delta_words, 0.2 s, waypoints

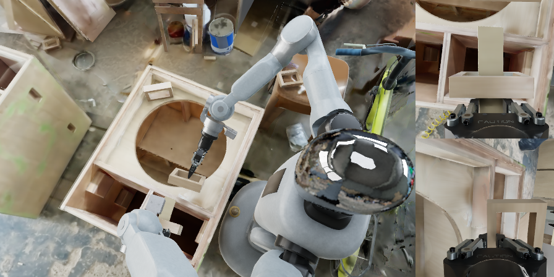R -70 1062 254, -42 54 -73, -16 -83 -53, 15. L -162 990 37, 0 100 1, 96 0 -27, 39. Camera 1875, 0 93 36, 100 0 0

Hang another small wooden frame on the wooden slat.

R left 10 up 10 near 10 tipnear 9 tipleft 3 close 15 L left 1 down 1 tipaway 0 close 39
